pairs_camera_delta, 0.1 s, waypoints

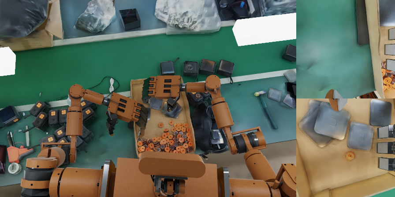R 84 31 1388, 30 50 81, 48 66 -58, 89, tips -130 -41 141, -192 -140 126, -171 -172 124, -146 -198 111. L -150 161 1299, -50 59 63, 66 -22 72, 114, tips -131 41 141, -208 171 111, -181 200 110, -153 225 95. Camera 1355, 1 -39 -92

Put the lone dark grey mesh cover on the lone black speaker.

R: position x=-6 y=+2 z=+2 rotation rx=+0.0 ry=-0.2 rz=-0.4 grip=-1 thumb thumb_x=+0 thumb_y=+0 thumb_z=+0 index index_x=+1 index_y=+1 index_z=-1 middle middle_x=+1 middle_y=+0 middle_z=+0 ring ring_x=+1 ring_y=+0 ring_z=+0 | L: rotation rx=-0.7 ry=-0.1 rz=-0.6 grip=-1 thumb thumb_x=-1 thumb_y=+0 thumb_z=+0 middle middle_x=-1 middle_y=+1 middle_z=-1 ring ring_x=+1 ring_y=-1 ring_z=+0
